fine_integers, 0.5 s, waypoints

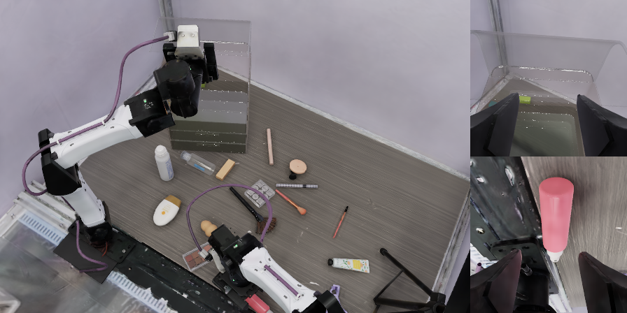R 63 -161 69, 0 0 -100, 98 -19 0, 56. L 387 186 476, 89 45 4, 45 -89 8, 56. Camera -231 -288 1215, 47 28 -84, 51 -86 0
6272,-16061,6947,-24264,-19954,-43,5587,38663,18561,47599,-19260,-5441,-20502,5618

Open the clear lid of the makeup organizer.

6278,-16047,6948,-24259,-19945,-70,5582,40915,19303,44081,-18917,-4623,-20044,5610
